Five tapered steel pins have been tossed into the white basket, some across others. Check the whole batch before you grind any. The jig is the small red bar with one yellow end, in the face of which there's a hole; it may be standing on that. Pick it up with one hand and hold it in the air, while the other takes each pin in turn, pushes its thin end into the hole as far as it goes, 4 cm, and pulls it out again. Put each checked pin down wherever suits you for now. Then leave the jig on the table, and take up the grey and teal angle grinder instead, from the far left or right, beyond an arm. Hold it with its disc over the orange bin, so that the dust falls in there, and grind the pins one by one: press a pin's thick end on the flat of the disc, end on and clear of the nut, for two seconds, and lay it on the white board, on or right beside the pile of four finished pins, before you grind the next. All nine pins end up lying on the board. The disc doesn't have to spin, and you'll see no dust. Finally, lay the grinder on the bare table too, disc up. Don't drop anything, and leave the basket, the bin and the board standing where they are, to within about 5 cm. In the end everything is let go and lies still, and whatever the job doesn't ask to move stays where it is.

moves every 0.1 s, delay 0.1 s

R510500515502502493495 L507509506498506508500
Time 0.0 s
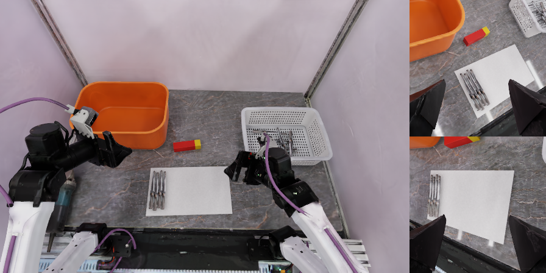C557 R525685334454558568585550515085 L433653339552542574585471457085

R520499530505503486495 L514518512496512517500
R536500553506504476488 L531531521494524530494
R548495570509504468491 L543537527494534539494
R554493577508503466486 L551536531497539540492
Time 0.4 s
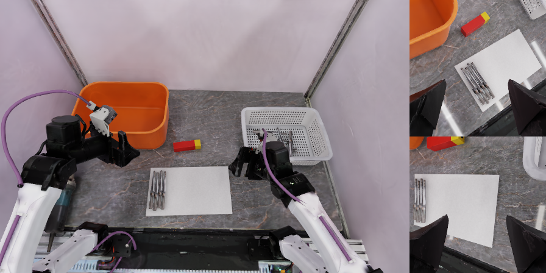C557 R530688342464565568591539511076 L440661342555556562581480446082

R556495576507501466492 L551536533498540538500
R559498571505499468487 L549535533499538534493
R562500569504499469492 L549532534500537530500
R565506564501498471487 L546538535499534525493
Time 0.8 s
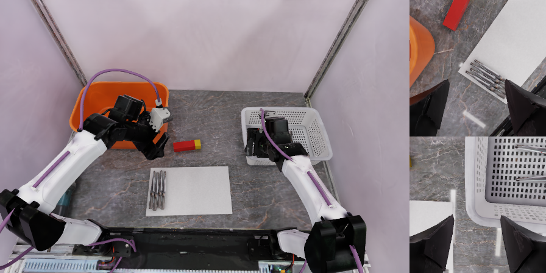C557 R547693362488574566599510507060 L459677353549581532557498418074

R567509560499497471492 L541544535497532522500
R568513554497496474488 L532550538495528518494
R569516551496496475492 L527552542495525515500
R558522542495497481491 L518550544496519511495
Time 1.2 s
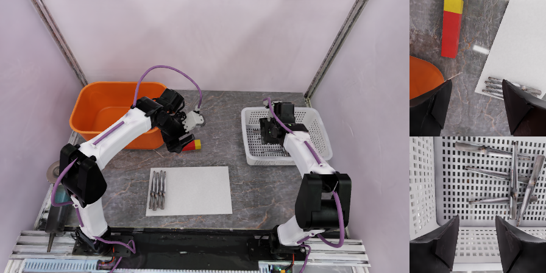C557 R566702378506580559599487507046 L474694366538592514531502405067

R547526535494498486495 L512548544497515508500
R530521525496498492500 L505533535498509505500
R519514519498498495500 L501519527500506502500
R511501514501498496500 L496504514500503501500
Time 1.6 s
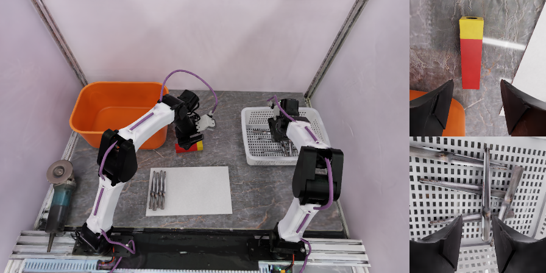C557 R579714385514586550597478510039 L480712379531595505518499402063

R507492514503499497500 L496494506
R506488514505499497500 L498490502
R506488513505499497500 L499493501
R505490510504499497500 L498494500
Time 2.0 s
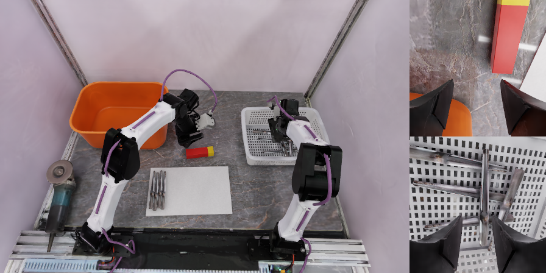C557 R580715386514586549597477511039 L479713381531595505517500401063

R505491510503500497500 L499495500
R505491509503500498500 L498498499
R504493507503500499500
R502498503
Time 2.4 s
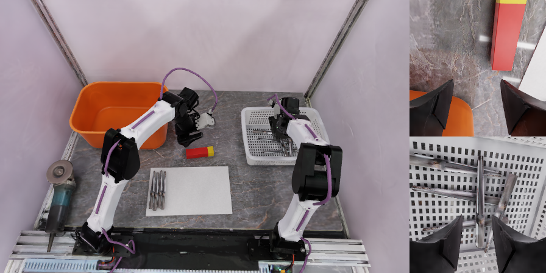C557 R581713388516584551596475511039 L479712381531595505516500401063

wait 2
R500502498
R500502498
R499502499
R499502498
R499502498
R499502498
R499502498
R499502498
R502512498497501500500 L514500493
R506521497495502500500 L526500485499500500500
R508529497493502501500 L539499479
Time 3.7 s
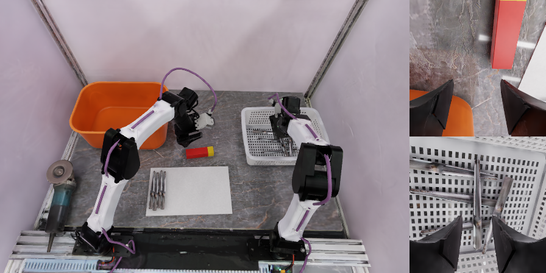C557 R582713389516584552596475511039 L479712381530595505516500401063

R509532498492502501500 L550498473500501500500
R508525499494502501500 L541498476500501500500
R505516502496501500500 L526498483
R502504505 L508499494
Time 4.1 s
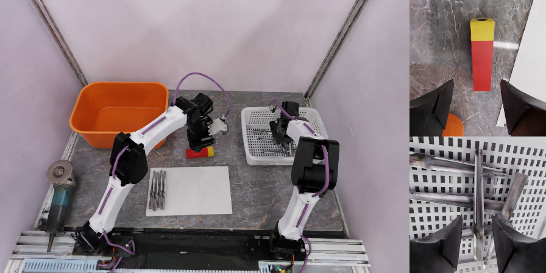C557 R584724386516589544597477511039 L493711374533595503511500401063

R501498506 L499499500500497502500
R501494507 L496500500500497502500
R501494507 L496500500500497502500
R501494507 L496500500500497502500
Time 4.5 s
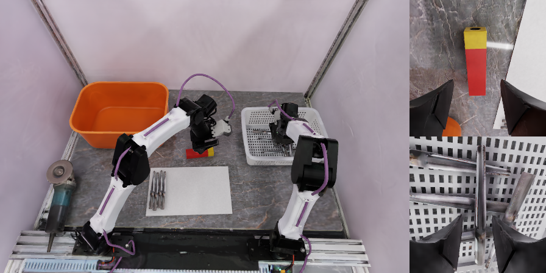C557 R584726386516589542597477511039 L495711373533594503511499401063

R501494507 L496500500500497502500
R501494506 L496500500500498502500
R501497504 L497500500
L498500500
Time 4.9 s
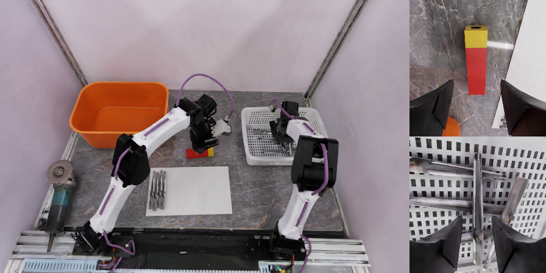C557 R584724388516588544597477510039 L494711373532595504513499401063

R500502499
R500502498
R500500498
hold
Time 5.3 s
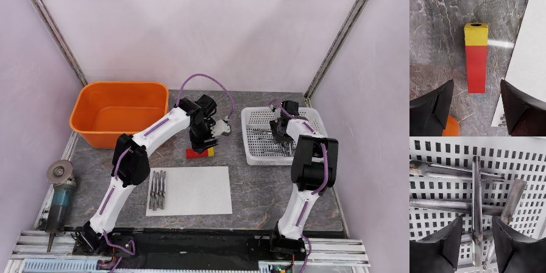C557 R585724388517588544597477510039 L494711373531595504514500401063

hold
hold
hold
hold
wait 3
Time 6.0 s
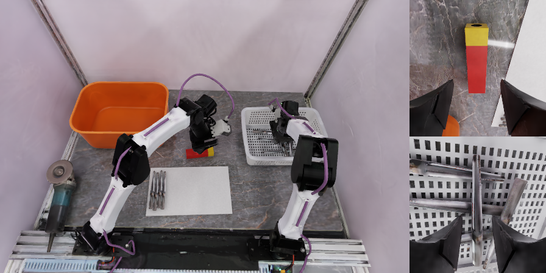C557 R585724388517588544597477510039 L494711373531595504514500401063

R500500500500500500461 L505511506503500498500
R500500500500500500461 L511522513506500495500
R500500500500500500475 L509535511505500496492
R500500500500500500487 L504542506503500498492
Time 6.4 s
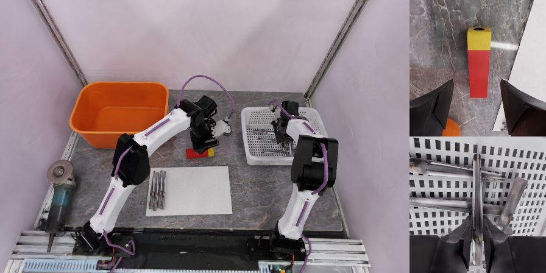C557 R585724388517589543597477510014 L495715374532595505514500401062

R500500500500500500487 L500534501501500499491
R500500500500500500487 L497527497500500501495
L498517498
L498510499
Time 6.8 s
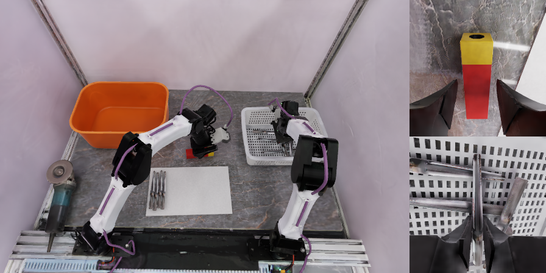C557 R585724388517589543597477510014 L494725373531595504514499401052

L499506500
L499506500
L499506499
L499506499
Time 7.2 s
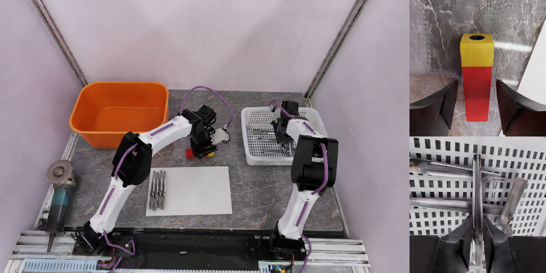C557 R585724388517589543597477510014 L494725373531595504514500401052

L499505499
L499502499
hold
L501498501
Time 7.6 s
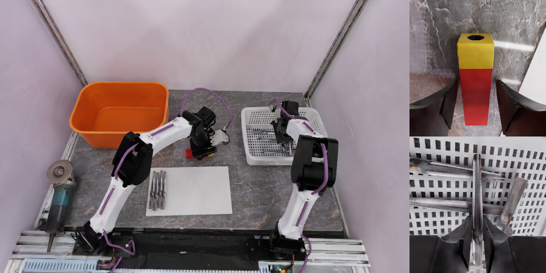C557 R585724388517589543597477510014 L494727373530595504514500401052

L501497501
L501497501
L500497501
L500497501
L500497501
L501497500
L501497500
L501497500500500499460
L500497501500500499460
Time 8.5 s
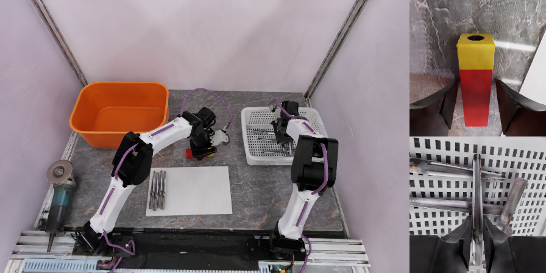C557 R585724388517589543597477510014 L494728373530595504514500401046

L501497501500500499460
L501497500500500499468
L501497500500500499468
L501497500500500499468
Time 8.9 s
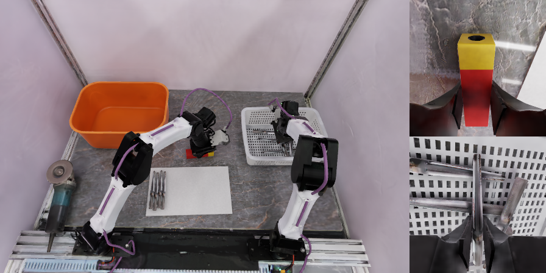C557 R585724388517589543597477510014 L494728373530595504514500401032

L501497500
L501497500
L501497500
L501497500
L501497500
L501497500
L501498500
L501498500
L501498500
L501498500
L501498500
L501498500
L501498500
R496485500504499500490 L494485490495501502490
R491469501507498500490 L488471480490501505490
R475446500511486497490 L486445471483499498490
R461425500515475495490 L488424466479497490490
R440420509515459490490 L480414468477493482490
R428427519513449487490 L472408470477490478490
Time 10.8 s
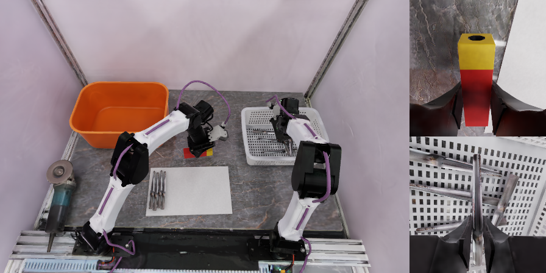C557 R580712388515585551594472519014 L491715368534594492514486402032

R421446523510443483490 L463409477478486473490
R420455526509441481490 L459414482478484470490
R419455523511442480490 L451429488480481470490
R418452521513443480490 L444444491480480471490
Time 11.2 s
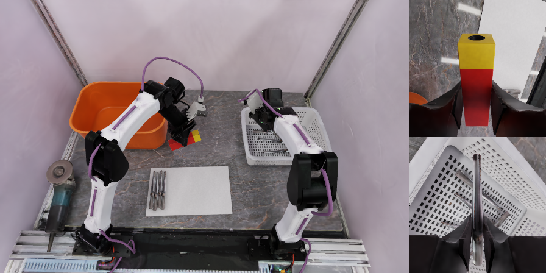C557 R557696393496579561567457560014 L478689367558581486524468408032

R416453517515444481490 L445467489481481477490
R414456512516445481490 L451480490483483481490
R414459505517446481490 L471491487486489486490
R414459500518447482490 L487495486489495489490
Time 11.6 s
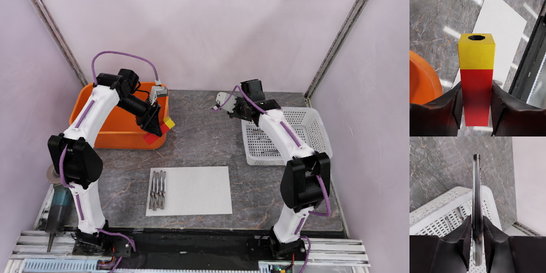C557 R532683398476574563519440578014 L455679369574567494538451421032

R413457494520449484490 L502495486492500491490
R413455489522450485490 L508494487494502492490
R416454485523454487490 L508494488495502493490
R419452482524456489490 L508495489496502494490
